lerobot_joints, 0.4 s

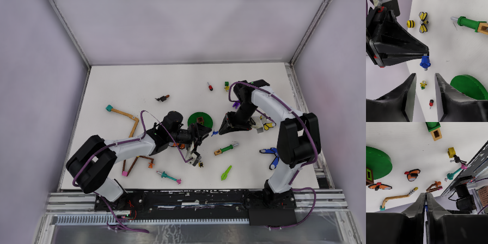R joints 16 103 79 -76 -23 103, 257 -127 125, -27 33 -90, -96 -8 26, 4. L joints -46 90 43 18 39 95, 242 -61 147, 1 -93 -37, -27 35 -90, 25. Camera -150 17 968, 48 2 -88, -1 -100 -3
{"right_j1.pos": 16.3, "right_j2.pos": 102.9, "right_j3.pos": 79.2, "right_j4.pos": -76.3, "right_j5.pos": -23.0, "right_j6.pos": 102.9, "right_grip.pos": 5, "left_j1.pos": -46.4, "left_j2.pos": 89.8, "left_j3.pos": 43.3, "left_j4.pos": 17.8, "left_j5.pos": 39.1, "left_j6.pos": 94.7, "left_grip.pos": 29}

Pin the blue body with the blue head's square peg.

{"right_j1.pos": 16.3, "right_j2.pos": 102.9, "right_j3.pos": 79.2, "right_j4.pos": -76.3, "right_j5.pos": -23.0, "right_j6.pos": 102.9, "right_grip.pos": 0, "left_j1.pos": -48.8, "left_j2.pos": 92.7, "left_j3.pos": 44.4, "left_j4.pos": 21.0, "left_j5.pos": 36.3, "left_j6.pos": 92.5, "left_grip.pos": 29}
